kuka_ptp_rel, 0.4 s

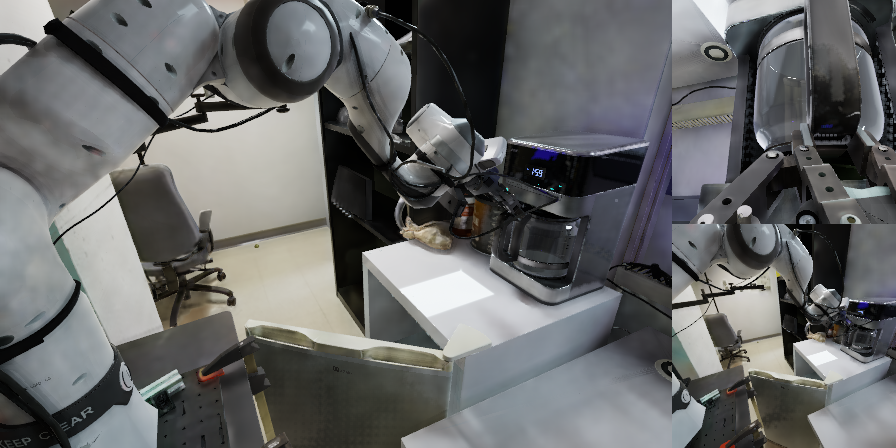R joints 14 55 -6 -74 -58 158 81, 868 126 202, 67 -25 -70, 34 94 0, 31. Camera 200 -380 528, 34 85 -41, 91 -40 -7

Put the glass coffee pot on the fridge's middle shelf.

PTP_REL {A1 0.37, A2 -0.85, A3 -0.40, A4 -1.26, A5 -0.44, A6 0.31, A7 0.73}
GRIP(0.0)
